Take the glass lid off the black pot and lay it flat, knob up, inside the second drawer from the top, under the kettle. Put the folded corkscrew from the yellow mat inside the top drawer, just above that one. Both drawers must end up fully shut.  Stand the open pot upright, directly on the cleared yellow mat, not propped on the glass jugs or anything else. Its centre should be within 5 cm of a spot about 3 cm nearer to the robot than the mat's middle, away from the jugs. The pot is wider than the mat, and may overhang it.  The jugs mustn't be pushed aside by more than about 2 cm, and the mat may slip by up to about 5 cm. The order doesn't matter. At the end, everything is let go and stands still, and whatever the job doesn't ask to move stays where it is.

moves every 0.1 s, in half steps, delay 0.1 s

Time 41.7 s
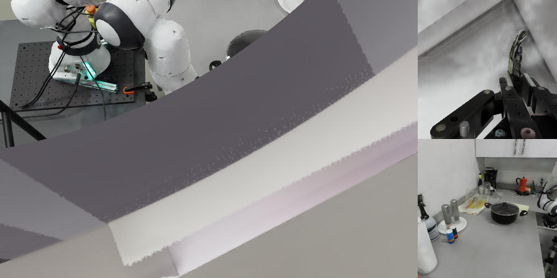C567 R465810361504600507599497489016e455645400

R495524479493504507490
R497520482493502507490
R498520484495502506490
R500518486495502506490
R500518486493502505490
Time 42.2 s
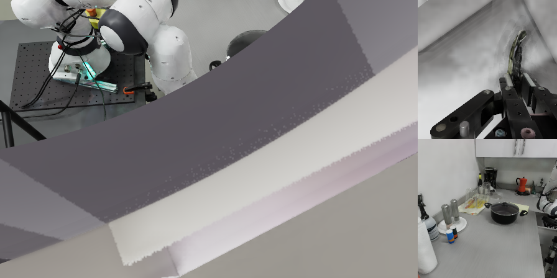C567 R465814360502600506599498488016e456649400

R498512487493502505490
R498506487493502505490
R498502487493502505490
R498500487493502505490
R499498488493502505490
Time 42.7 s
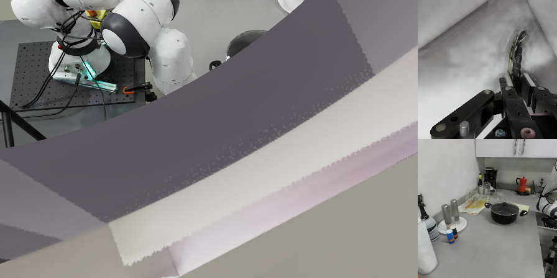C567 R465816359502600506599499488016e457651399

R499498488493502505490
R497498490495500503490
R498500494
R498500497
hold
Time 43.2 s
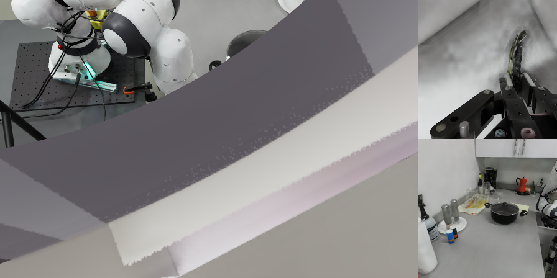C567 R465816358501600504599500487016e457651400

hold
hold
R499498498500500500518
R499498498500500500518
R499498498500500500518
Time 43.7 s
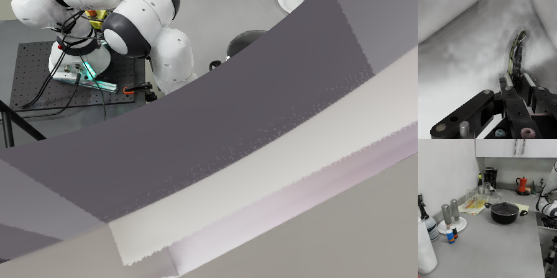C567 R465816358501600503599500487024e457651400

R500500500500500500510
hold
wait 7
R501484504
R501468504
R503440508502498499500
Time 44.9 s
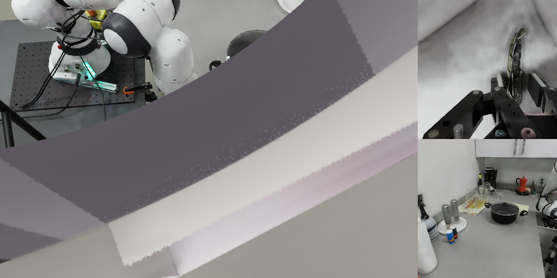C567 R465815357500600503599500487034e457649401

R505414514505498497500
R514380530510494493500
R521356547516490488500
R524344569523486484500
R523342584528482480500
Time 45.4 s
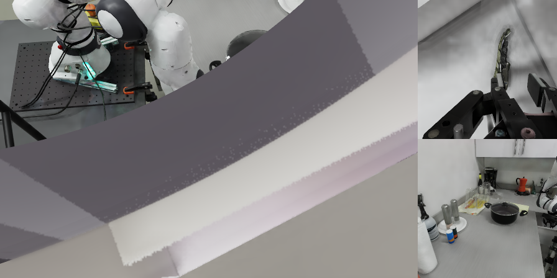C567 R469800359503600506600498493033e454637405

R524350600533478477500
R522356607533472474500
R529358617532468472500
R524356613523466474500
R503354605511466480500
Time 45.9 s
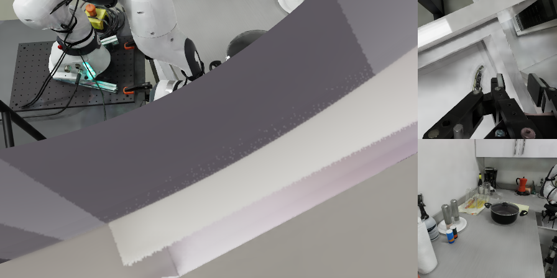C567 R476778375513596524599485506033e443615411

R491352602501466484500
R476350598490466490500
R466348590484468494500
R453348582474474498500
R447350577468476500500
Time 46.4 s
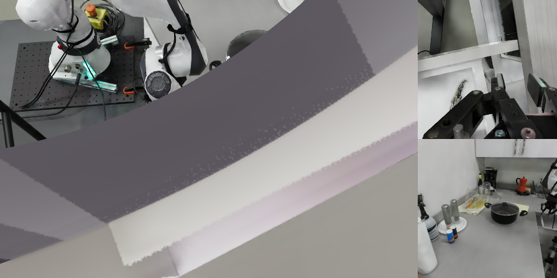C567 R476754390510597520594484529033e425598423

R439380570465480505500
R432408563465480510500e319448545
R426462545465484520500e392472527
R426506530465486527500e458490513
R430546512470490531500
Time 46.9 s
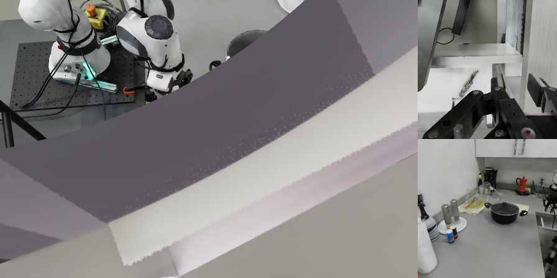C567 R467741400499600499590501544033e405588430

R438574499477494533500
R450584489483498532500
R460594482486500532500
R468600476489500532500
R473600472490500531500
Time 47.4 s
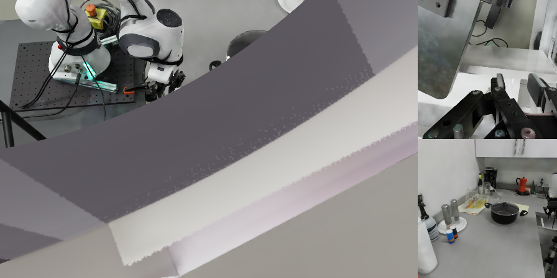C567 R458754401482597486586523546033e415592427

R476602473490500531500
R476604473490500531500
R482582474491500526500
R483578473492500523500
R483574473492500523500
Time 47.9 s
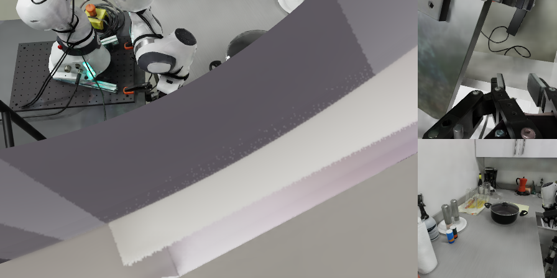C567 R454770399467593483581537545033e435603422

R482570471491500521500
R482568474492500520500
R483562476493500517500
R485556476493500517500
R493536473495500513500
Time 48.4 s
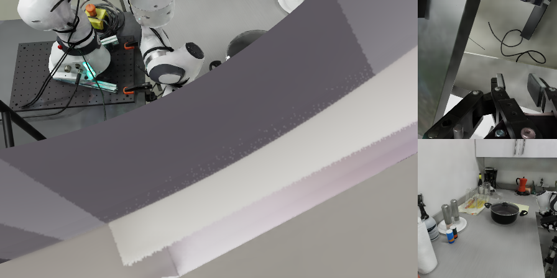C567 R451782397458588480577547543034e446613421

R498520470497500510500
R501508467496500505500
R501500467
R497498465495502503500
R496498463492502503500
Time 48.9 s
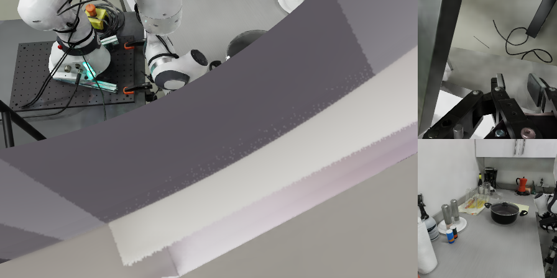C567 R453785393456587478576549542034e450618420

R494500460491500501500
R494502457488500501500
R497504448486502500500
R504506436483502497500
R507508417478502496500
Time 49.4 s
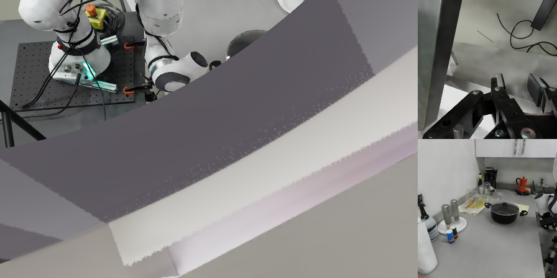C567 R452785388456586473577551538034e451619422

R513508400473502492500
R516508388469504490500
R519510381466504490500
R519510378466502490500
R519512378464502491500
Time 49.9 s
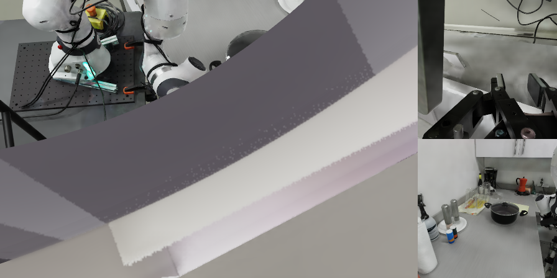C567 R454786374460582460581552528034e456625427

R522514382464500491500
R521514385463500489500
R524516385460498489500
R525518387459498490500
R528518387459496490500
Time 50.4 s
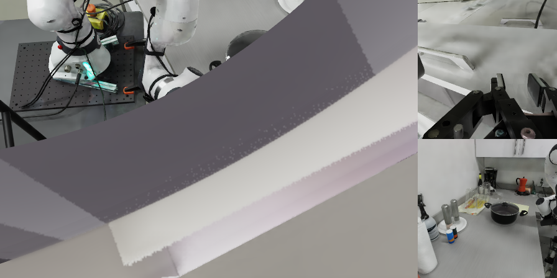C567 R457788357466574443585551515034e463637435

R531520388458494488500e540632570
R532518386459494490500e533634560
R532518389463494492500
R525514411472494495500
R522514421479496495500
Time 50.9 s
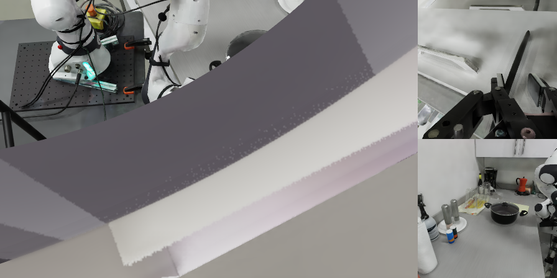C567 R463790342472561426588548506034e468654445

R518510428485498496500
R515508438488498496500
R517504441490498497500
R517502444492498499500
R517500448492498499500
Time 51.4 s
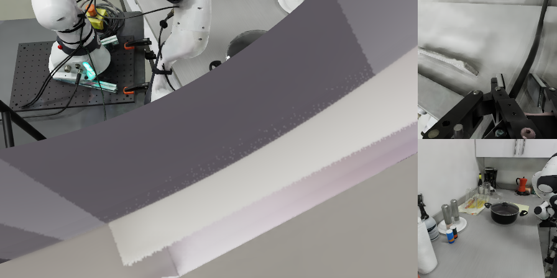C567 R465792335474557422588547504034e469662447

R516498450494500499500
R517498448
R521494443
R525494438494500499500
R525494435494500499500
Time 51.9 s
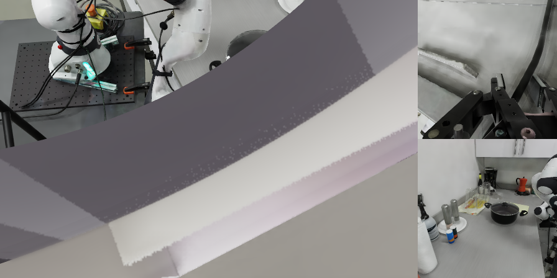C567 R465792335474556421588546504034e469664447

R525494435494500499500
R525494435494500499500
R525494435494500499500
R525494435494500499500
R525494435494500499500
R525494435494500499500
R525494435494500499500
R525494435494500499500
R511500460497502500500
R496506488502506499500
R495506489502506499500
R479512515506508501500
R464516540510510500500
